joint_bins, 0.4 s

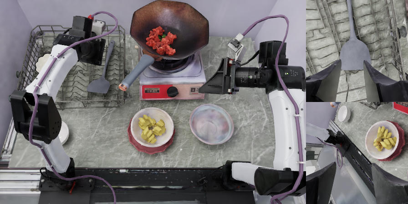R joints -2 71 87 -73 -58 0, 214 -167 339, 32 84 -44, 45 -54 -71, 58. L joints -11 102 94 -45 1 2, 434 219 186, 59 -13 -80, -23 -97 -1, 38. Camera -179 23 956, 48 -4 -87, -1 -100 4

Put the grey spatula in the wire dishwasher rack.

done
